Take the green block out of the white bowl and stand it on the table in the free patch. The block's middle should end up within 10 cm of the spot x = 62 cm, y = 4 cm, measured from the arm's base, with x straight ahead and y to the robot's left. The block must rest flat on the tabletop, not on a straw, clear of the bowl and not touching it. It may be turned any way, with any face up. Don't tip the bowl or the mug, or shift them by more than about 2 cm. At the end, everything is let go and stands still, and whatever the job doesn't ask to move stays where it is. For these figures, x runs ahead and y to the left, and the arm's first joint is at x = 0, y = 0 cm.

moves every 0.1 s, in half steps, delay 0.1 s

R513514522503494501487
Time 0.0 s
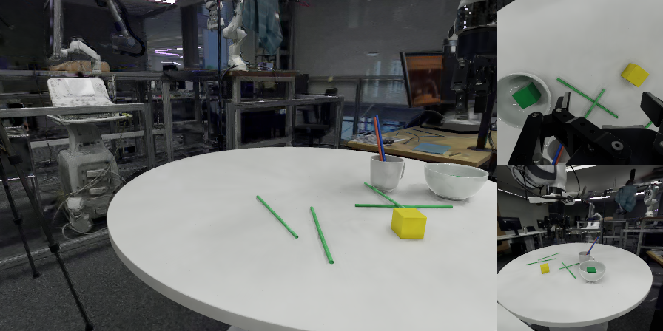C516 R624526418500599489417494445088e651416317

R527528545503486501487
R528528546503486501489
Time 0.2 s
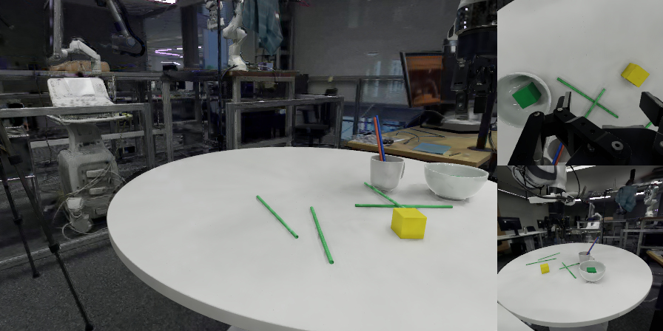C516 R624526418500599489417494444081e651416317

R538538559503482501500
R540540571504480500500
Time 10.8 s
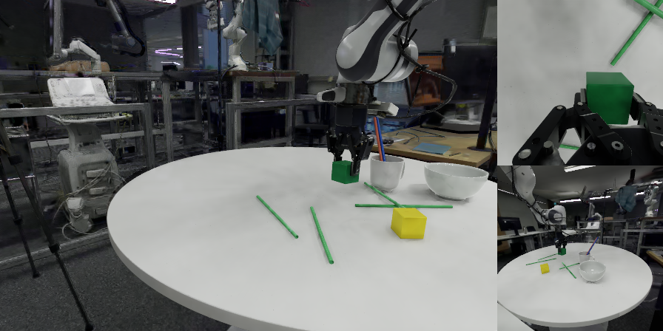C516 R565565442497600498552500415051e619436359

R466548520503484493490
R477544520503488493490
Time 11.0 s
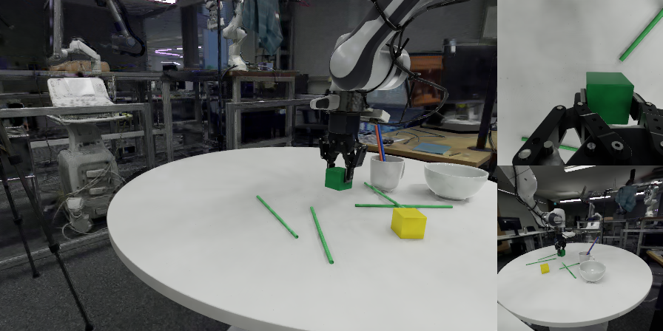C516 R562570442497600498557500418051e617438361

R484540521504492495490
R486538520504494495490
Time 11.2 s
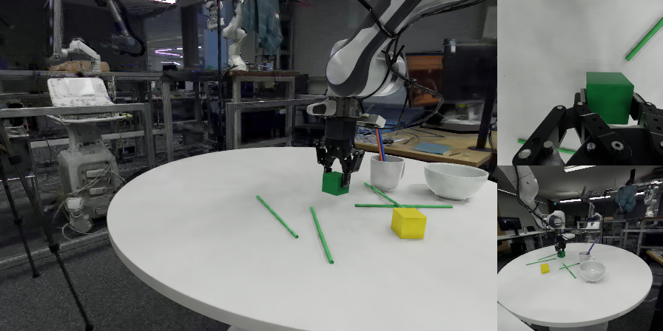C516 R561573442497600498559500419051e616440363

R487532517504494495490
R489526516504494495490
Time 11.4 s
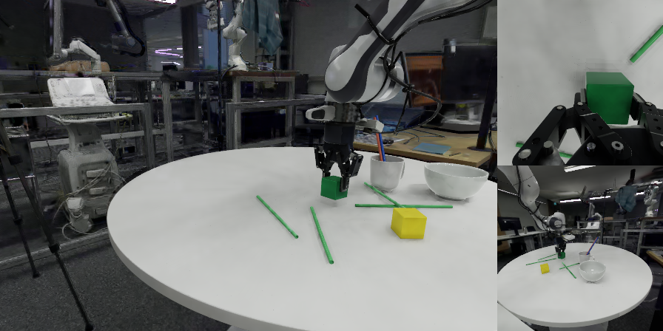C516 R560576442497600498559500420051e615442364

R491522517504496495490
R493520516503496493490
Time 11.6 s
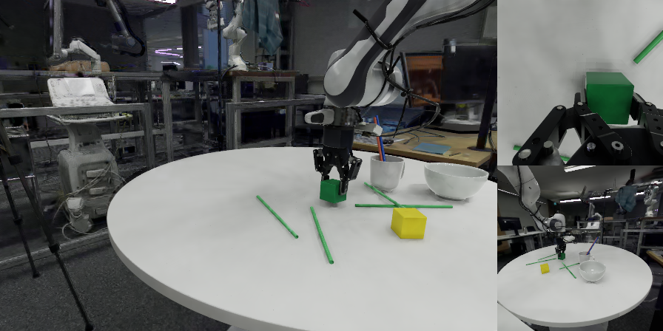C516 R560578442497600498560500420051e615443365

R494518517503498493490
R493518516504498495490
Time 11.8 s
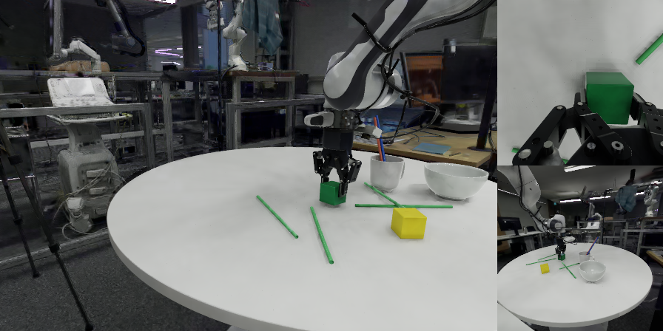C516 R560579442497600498560500420051e614444365

R493514516504498495490
R495510515504498495490
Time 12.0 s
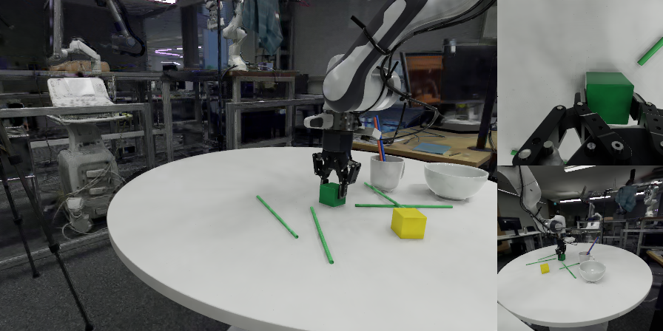C516 R559580443497600498560500420051e614444366

R497508514503498493490
R497508514503498493490
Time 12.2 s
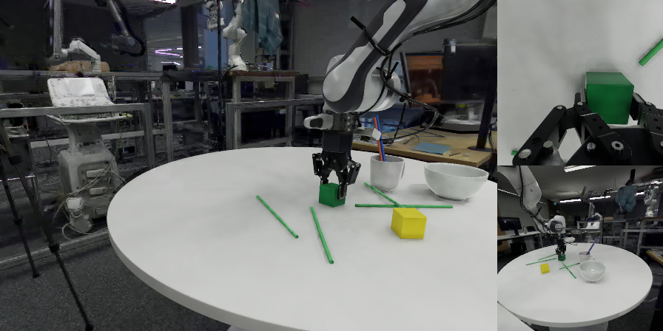C516 R559580443497600498560500420051e614445366

R497506514503498493490
R495506512503498493490
R497506511
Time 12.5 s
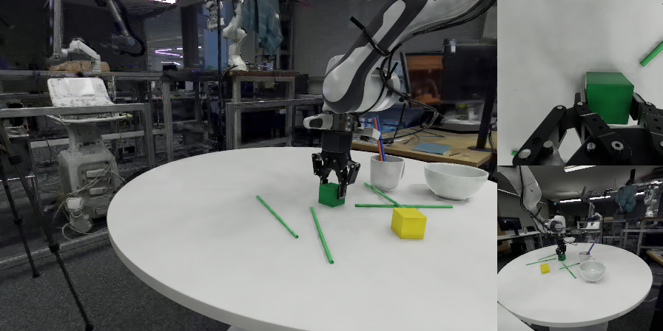C516 R559580443497600498561500421051e614445366

R500506507
R502506503
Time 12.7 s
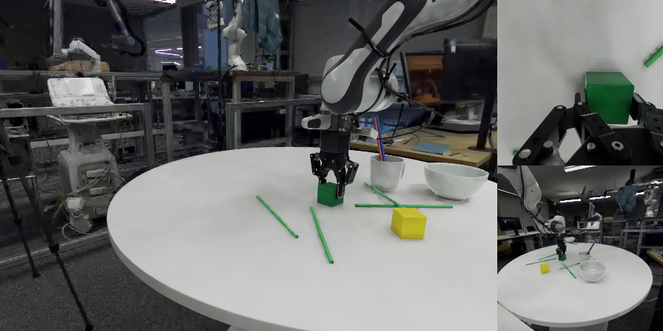C516 R558581444498600499562501421051e613446366

R504504500
R505504497
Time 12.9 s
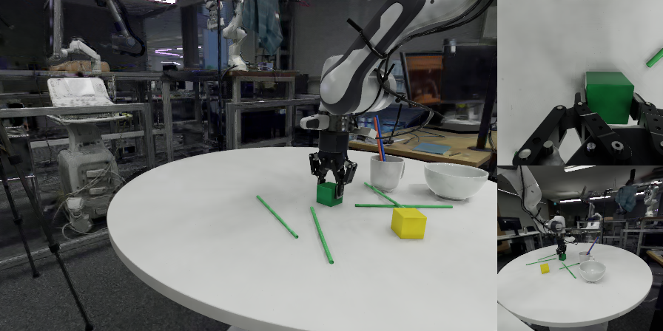C516 R558581445499600500561501421051e613446366

R507504496
R507504496499500498524
